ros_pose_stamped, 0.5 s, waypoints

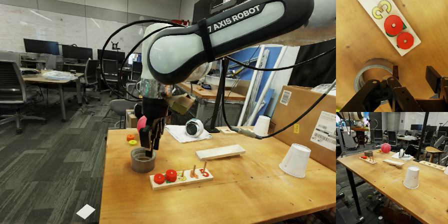R 534 412 113, -4 -2 -100, -83 55 2, 40. Camera 106 510 387, 91 -28 -32, -26 -96 11
pose: {position: {x: 0.5341, y: 0.4121, z: 0.1134}, orientation: {x: 0.472, y: -0.881, z: 0.000, w: 0.026}}
gripper: {position: 0.0403}

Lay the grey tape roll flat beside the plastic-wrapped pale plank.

pose: {position: {x: 0.5671, y: 0.4366, z: 0.1048}, orientation: {x: 0.521, y: -0.854, z: 0.002, w: 0.006}}
gripper: {position: 0.0404}
